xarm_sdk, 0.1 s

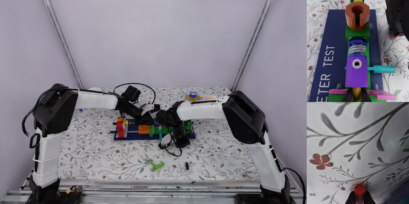R 255 -123 15, 6 -25 -97, 98 20 1, 10. L 347 30 82, 3 -73 -69, -100 -3 -1, 9. Camera -173 6 660, 77 2 -64, 1 -100 -2
right.set_servo_cartesian([254.8, -123.2, 14.8, 179.7, 14.8, 101.4])
right.set_gripper_position(92)
left.set_servo_cartesian([347.2, 29.7, 82.4, -179.2, -46.6, -89.0])
left.set_gripper_position(84)

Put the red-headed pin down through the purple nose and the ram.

right.set_servo_cartesian([257.4, -118.6, 26.2, 178.2, 12.6, 99.2])
right.set_gripper_position(0)
left.set_servo_cartesian([347.2, 29.5, 82.3, -179.3, -46.5, -88.9])
left.set_gripper_position(0)
